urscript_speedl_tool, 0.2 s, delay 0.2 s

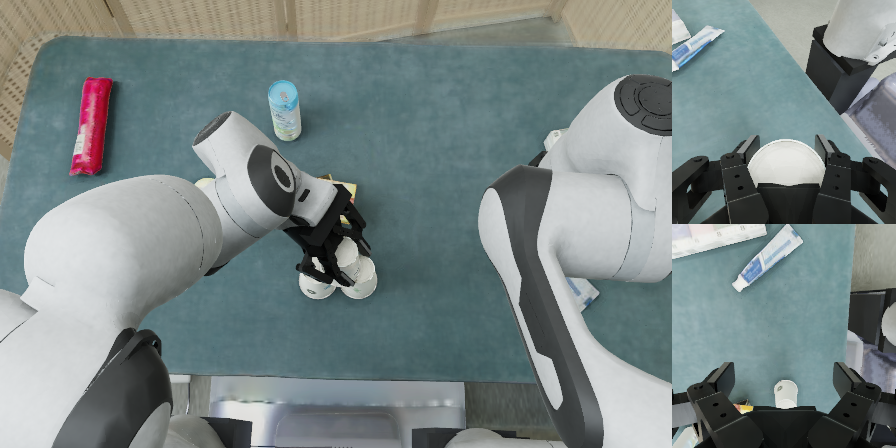R 269 773 266, -1 100 0, -5 0 -100, 85. L 35 942 259, 60 71 -37, -50 -4 -87, 50. Camera 1100, 1 94 33, 100 -1 0

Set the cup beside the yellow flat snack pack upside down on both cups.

speedl(in_tool([0.000, 0.000, 0.000, 0.00, 0.00, 0.00]), a=5) # right
rq_move(0) # right
speedl(in_tool([-0.014, -0.003, 0.016, -0.01, 0.01, 0.00]), a=5) # left
rq_move(106) # left
